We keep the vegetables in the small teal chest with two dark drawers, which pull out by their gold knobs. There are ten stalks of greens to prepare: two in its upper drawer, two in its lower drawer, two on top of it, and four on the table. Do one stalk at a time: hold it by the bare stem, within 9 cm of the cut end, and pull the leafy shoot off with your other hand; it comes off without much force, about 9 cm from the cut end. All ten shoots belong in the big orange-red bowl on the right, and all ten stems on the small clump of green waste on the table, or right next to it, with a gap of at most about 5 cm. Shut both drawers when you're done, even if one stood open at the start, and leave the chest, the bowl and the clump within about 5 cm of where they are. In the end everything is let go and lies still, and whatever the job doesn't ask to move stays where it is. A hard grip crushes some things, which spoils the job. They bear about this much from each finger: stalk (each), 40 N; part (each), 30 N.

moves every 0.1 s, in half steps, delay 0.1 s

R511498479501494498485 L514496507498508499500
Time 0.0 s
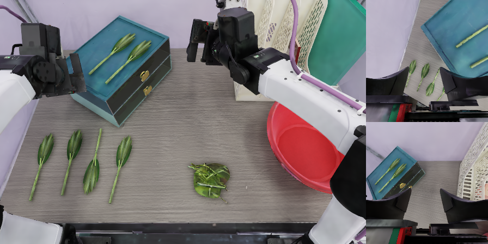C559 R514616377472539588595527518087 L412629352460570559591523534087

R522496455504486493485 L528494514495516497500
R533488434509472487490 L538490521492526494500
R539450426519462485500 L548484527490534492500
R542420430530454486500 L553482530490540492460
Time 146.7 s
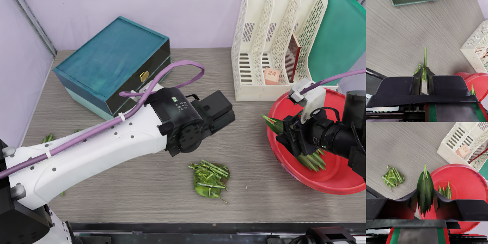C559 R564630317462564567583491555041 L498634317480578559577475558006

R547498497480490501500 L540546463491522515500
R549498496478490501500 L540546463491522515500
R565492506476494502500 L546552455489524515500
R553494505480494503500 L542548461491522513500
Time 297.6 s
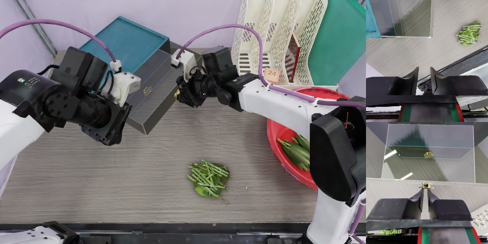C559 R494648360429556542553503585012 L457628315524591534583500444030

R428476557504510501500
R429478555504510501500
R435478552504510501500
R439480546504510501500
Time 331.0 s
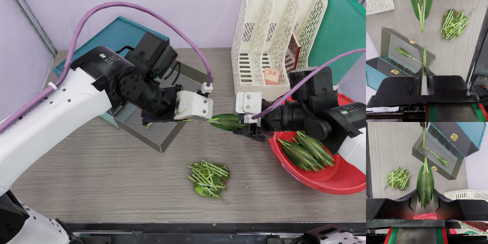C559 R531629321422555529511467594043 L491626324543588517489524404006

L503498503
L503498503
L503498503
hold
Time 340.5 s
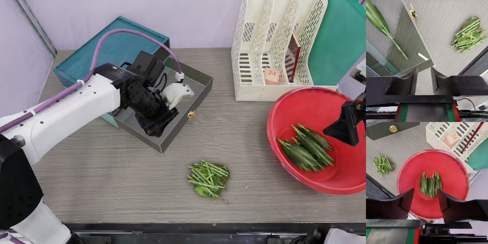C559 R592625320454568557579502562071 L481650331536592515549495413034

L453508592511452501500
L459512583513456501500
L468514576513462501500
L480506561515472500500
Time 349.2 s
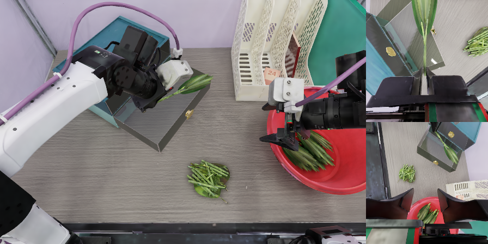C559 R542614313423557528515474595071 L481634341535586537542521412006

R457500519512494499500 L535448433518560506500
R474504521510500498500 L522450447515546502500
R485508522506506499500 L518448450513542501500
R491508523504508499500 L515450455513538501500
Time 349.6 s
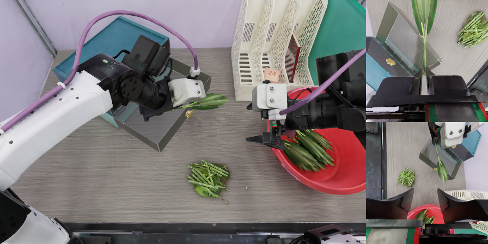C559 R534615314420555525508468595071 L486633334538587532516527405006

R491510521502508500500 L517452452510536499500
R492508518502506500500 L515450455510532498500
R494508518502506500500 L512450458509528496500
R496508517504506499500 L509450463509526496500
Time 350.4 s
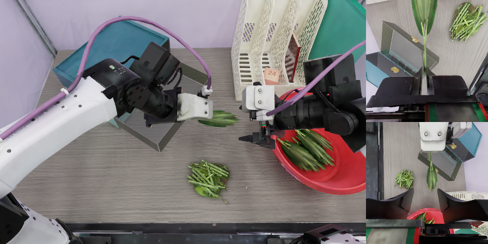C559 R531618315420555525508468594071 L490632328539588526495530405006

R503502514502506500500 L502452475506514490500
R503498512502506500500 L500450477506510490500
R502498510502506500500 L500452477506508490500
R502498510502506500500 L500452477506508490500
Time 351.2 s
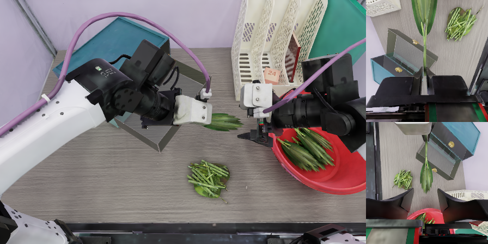C559 R532618317421555528511468594071 L490626325544586526490533406006

L503504503
L503502505
L503502505
L503502505
L503502505
L503502505
L503504505
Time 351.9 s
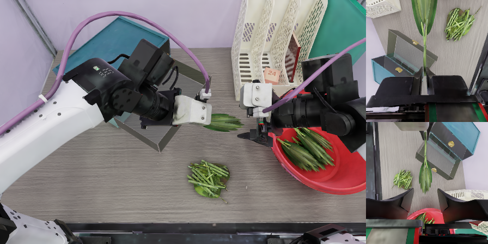C559 R532618317421555528511468594071 L490625324545586525489533406006

L501504504
L500504502
hold
hold
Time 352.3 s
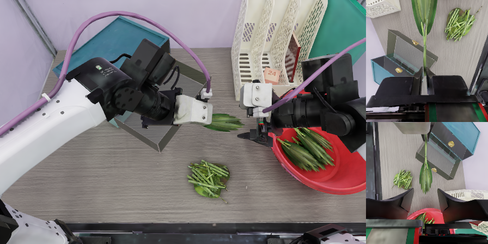C559 R531618317421555528511468594071 L491626325544586525489533406006

hold
R493512504
R484524510
R479534514
R478538520
R481534523
R485528524502506501500
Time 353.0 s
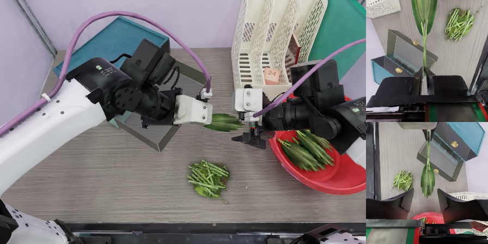C559 R528624318421555526509469595071 L491626325544586525489533406006

R487524524504506501500
R489524521504506501500
R491522521
R493522520
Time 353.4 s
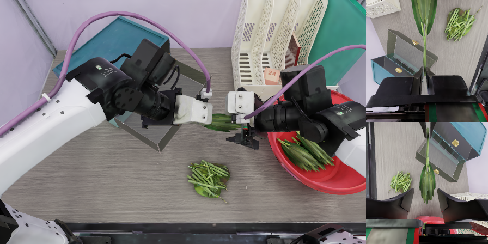C559 R526628320421555527510468594071 L491626325544586525489533406006

R496516517502504500494
R497510513502502500494
R498504509500502500488
R500504506500502500488
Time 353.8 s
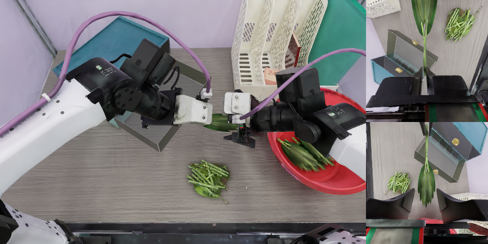C559 R525629321421555528511467594064 L491626325544586525489533406006

R501504506500502500488
R501502506500502500488
R501504504500502500488
R501504504500502500488
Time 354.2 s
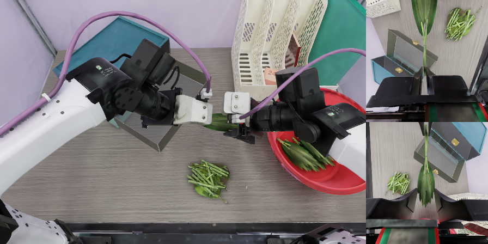C559 R525629322421555529511467594048 L491626325544586525489533406006

R500502502500502500488
R502502500498500500488
R502502500498500499488
R502502500498500499494
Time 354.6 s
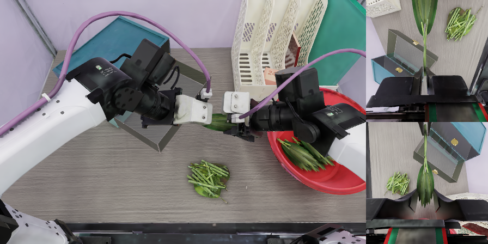C559 R525630322421554529512467594043 L490626325544586525489533406006

R502502500498500499494
R510502498498500499494
R518500498500500500504
R523500494
R527500493
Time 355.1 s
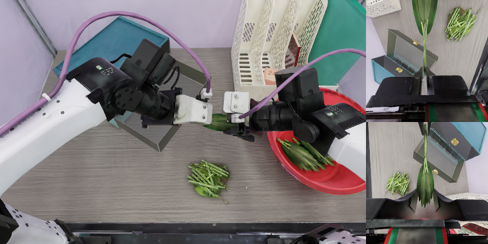C559 R525630322421554529512467594043 L491626325544586526489534407006

R531502490
R532502488 L495502495
R534502487 L491504496
R534502487 L489504497
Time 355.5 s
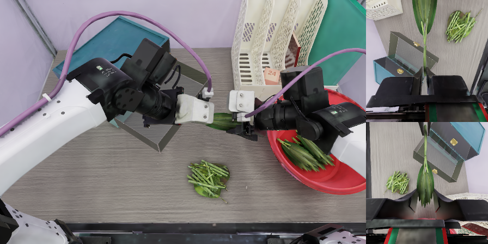C559 R527629322420553528511467594043 L492626325546585526489534407006

R528502489 L489504497
R515498486 L492502500
R507494486 L496500501
R507492488
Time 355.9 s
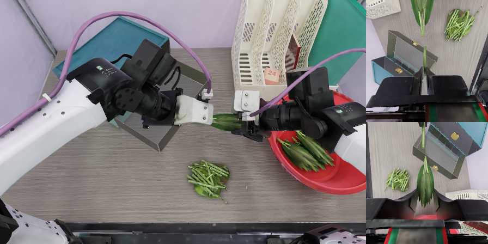C559 R531631322422555529513469594043 L491626324544586525488533406006

R506490490
R506490490
R504492491
R502494491
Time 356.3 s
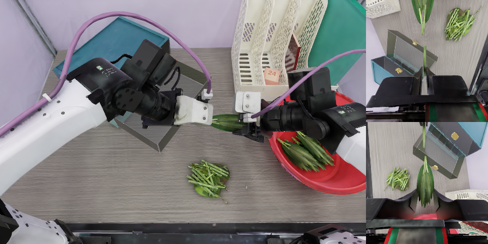C559 R531630322422555529512468594043 L491626324544586525489533406006

R499500494
R497500497
hold
hold
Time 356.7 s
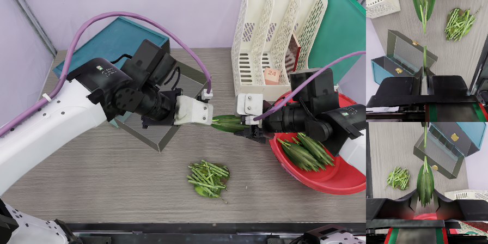C559 R532630321421555529511467594043 L491626324544586525489533406006

hold
hold
hold
R528500503492514500500 L508510490498502500500
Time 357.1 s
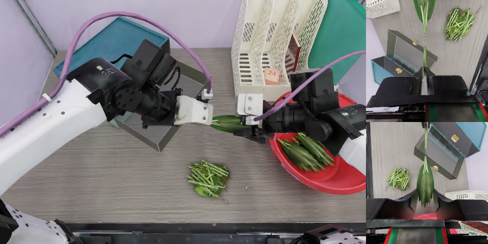C559 R531629321421554529511467594043 L491626324544586525489533406006

R557500504485526500500 L515520478
R583500504481538499500 L523538461492510502500
R593496499477544500500 L533554444484516504500
R566494494482534501500 L527548450486516503500
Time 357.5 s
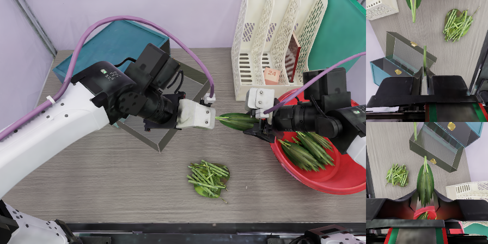C559 R542630322426557536525473593043 L493629321544587522485531406006

R568496493479536499500 L532550447482518502500
R573496496477538498500 L535564442479522505500
R566492500481536499500 L532562447479520505500
R575486504483538496500 L532568440477522506500
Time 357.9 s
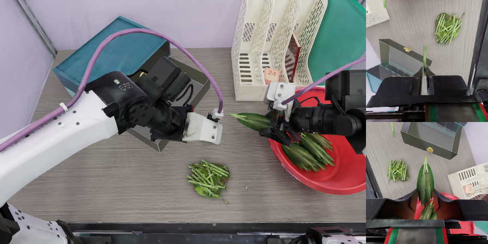C559 R551631321431560541538482591043 L497633316544589515478527406006

R580480507484540496500 L532568438477522506500
R570478509486536495500 L526558446481520505500
R576482508484540496500 L528560446481522505500
R580488505480540495500 L527562444481522505500
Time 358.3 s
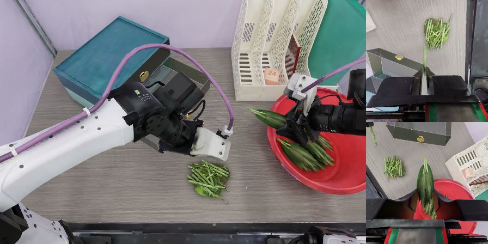C559 R562630321439563548555489583043 L501640309542591504469518407006

R572490507482536494500 L523554453483518504500
R580490507480538495500 L522556449481520505500
R584492506478540495500 L522556449481520505500
R573492504482536494500 L517550454483516504500
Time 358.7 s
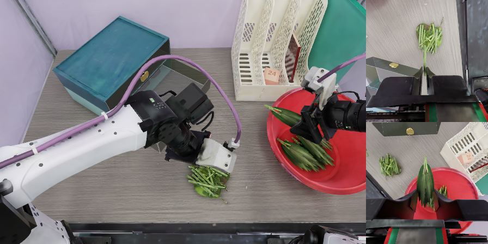C559 R574630322448568552568496573043 L505645304540591496462513408006

R580496505480538495500 L517552452483518504500
R581502502480538495500 L515554453481518505500
R575500504482534494500 L510548458483516504500
R577516503488524495500 L510550458483516504500
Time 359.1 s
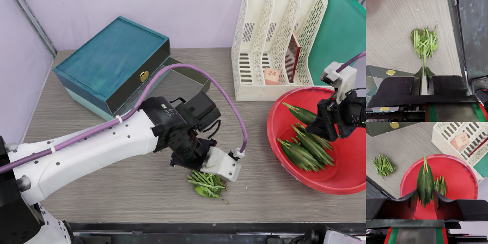C559 R585631322458573554580502560043 L507649300538592489456508410006

R574528500492514494500 L508550459484516504500
R570530501497508495500 L509546461484514504500
R560548501499502494500 L506552459484514504500
R544562503501496496500 L506554459484512504500
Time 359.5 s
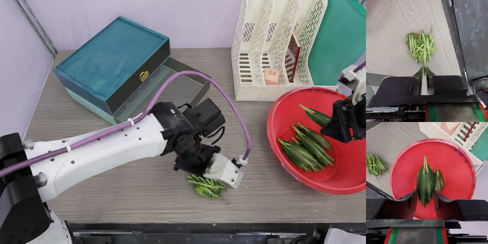C559 R594635322462575555584504553043 L509652298537592485452505412006

R530576503503494495500 L505556462486510503500
R522580507503494497500 L505556462488508503500
R515568511507494494500 L504554466490506502500
R513558517509496494500 L502552468490504501500
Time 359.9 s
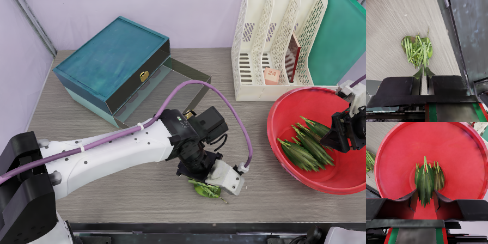C559 R598648319461576552584506554043 L510658295536592482450503414006

R513536517509498494500 L502542475490504501500
R511532518507498496500 L500542475490502502500
R512530516507498496500 L499540478490502502500
R509528512505498497500 L496538476490502502500
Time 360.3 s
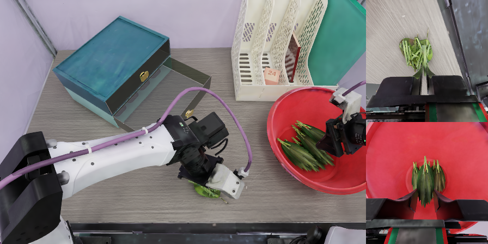C559 R599653320462576553584504555043 L511661295537591482449504414006

R506530509 L494540475489502505500
R507524511 L494538475489502505500
R506524509 L494538475489502505500
R506520507 L491534473489502505500
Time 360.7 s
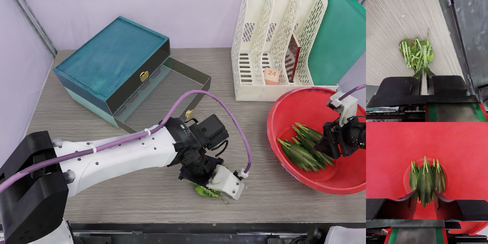C559 R599657320462576553584503555043 L512663295537591482449504414006

R506518507 L491534473489502505500
R506518507 L491534473489502505500
R504522507 L489536474489502505500
R503518505 L489534474489502505500
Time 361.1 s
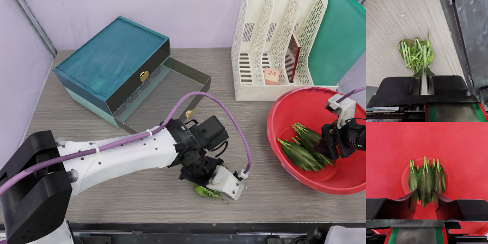C559 R599659320463576554584503555043 L512665295537591482449504414006

R504512507 L489530474489502505500
R504506507 L489526474489502505500
R504504507504498499518 L489526474489502505514
R503502505502498500518 L489526474489502505514
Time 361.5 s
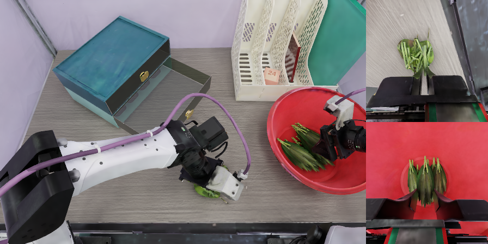C559 R600660321463576554584502555045 L512666295537591482449504414008

R501504506502500500514 L490522476491502504512
R501504504 L496512483492502502500
L500502492
hold
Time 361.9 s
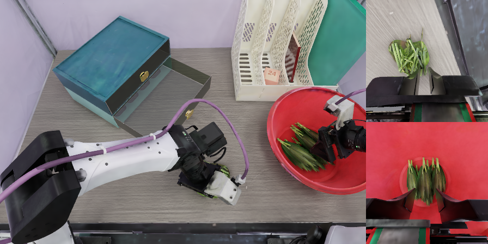C559 R600661321463575554583501555060 L510669292535591478448499415020

hold
hold
hold
hold
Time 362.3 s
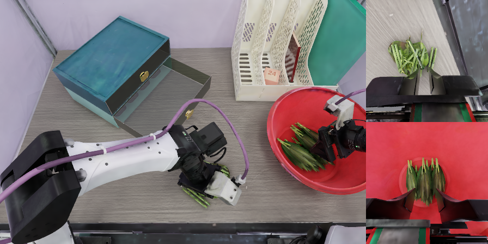C559 R600661321463575555583501555060 L510669291535591477448499415020

hold
hold
hold
hold
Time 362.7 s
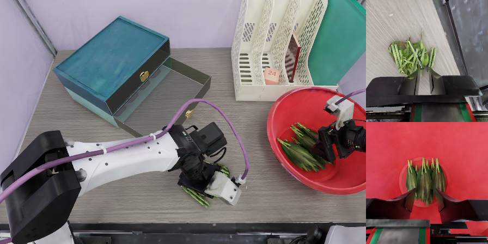C559 R600661321463575555583501555060 L510669291535591477448499415020

hold
hold
R500470500504500501500 L497476503502492500500
R500442500509498504500 L493452506502484500500
R498412500514496505500 L482442511502474501500
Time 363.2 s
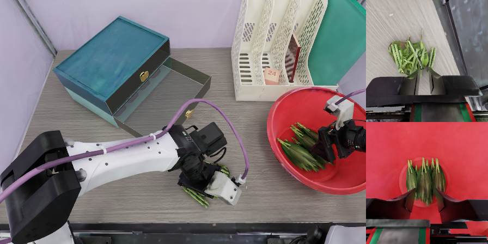C559 R599661321462575554583502555060 L510669291535591477449497414020

R503384503522492505500 L475430517504468499500
R506368509528490503500 L470424522505464497500
R501398504521490503500 L475438523506470499500
R495404497517488504500 L465448523506470500500
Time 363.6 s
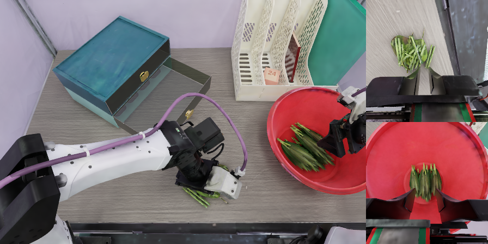C559 R601648322460569560583500556060 L508662292538590480460497409020

R490404494516486506500 L458458521505468503500
R495386497520486505500 L452456522505464503500
R496402499519488503500 L457462519505470503500
R482406502517486504500 L453464520505470503540
